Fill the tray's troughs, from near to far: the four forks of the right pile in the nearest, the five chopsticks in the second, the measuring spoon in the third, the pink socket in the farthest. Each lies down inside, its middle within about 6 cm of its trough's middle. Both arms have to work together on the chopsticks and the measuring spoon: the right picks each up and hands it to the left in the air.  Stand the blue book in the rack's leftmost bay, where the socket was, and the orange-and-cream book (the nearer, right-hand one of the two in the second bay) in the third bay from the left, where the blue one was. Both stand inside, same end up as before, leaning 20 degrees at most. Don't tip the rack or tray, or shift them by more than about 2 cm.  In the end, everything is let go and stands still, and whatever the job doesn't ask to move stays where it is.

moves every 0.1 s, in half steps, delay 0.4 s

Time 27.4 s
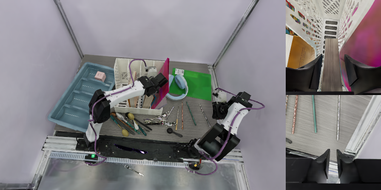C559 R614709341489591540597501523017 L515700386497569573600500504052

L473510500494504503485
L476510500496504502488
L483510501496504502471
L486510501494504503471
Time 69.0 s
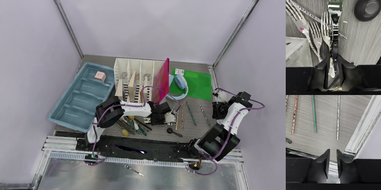C559 R614709341489591540597501523017 L529740341534594506500507400019

L495482493
L497468492
L497442489
L495416487
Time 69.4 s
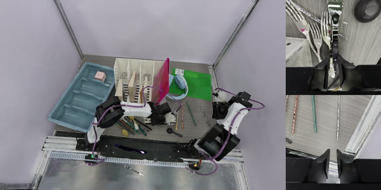C559 R614709341489591540597501523017 L530740341534594507501508400019

L497386486
L500362489
L504372496501500493490
L503390500502500491490
L499414501502500491490
L499428501502500491490
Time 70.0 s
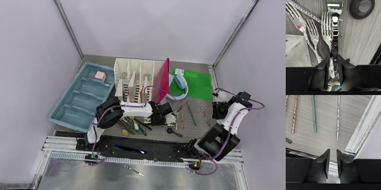C559 R614709341489591540597501523017 L529736338529596505500505400018

L504430504504500490490
L509430505504500487490
L512434505504500487490
L512446505504500487490
